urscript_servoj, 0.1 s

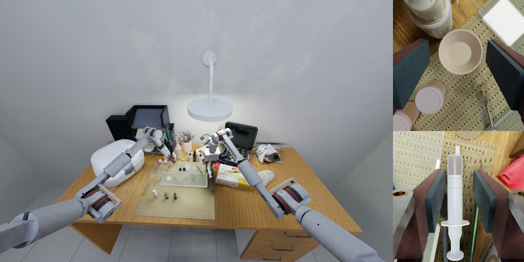R joints 152 -98 -117 -49 15 92 19, 713 -80 37, 29 3 -96, 12 -99 1, 26. L joints -132 -90 126 -67 -28 82 15, 762 175 39, 23 -26 -94, -74 -67 0, 49. Torso joints 515. Base. Camera 110 0 734, 82 0 -57, -1 -100 -1
servoj([2.6449, -1.7160, -2.0419, -0.8611, 0.2551, 1.6049, 0.3328]) # right
rq_move(172) # right
servoj([-2.3050, -1.5752, 2.1921, -1.1614, -0.4962, 1.4373, 0.2534]) # left
rq_move(94) # left
set_torso([0.515])
set_base([0.000, 0.000, 0.0000])

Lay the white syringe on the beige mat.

servoj([2.6449, -1.7160, -2.0426, -0.8524, 0.2550, 1.5970, 0.3328]) # right
rq_move(176) # right
servoj([-2.3050, -1.5780, 2.1926, -1.1493, -0.4951, 1.4277, 0.2573]) # left
rq_move(90) # left
set_base([0.000, 0.000, 0.0005])
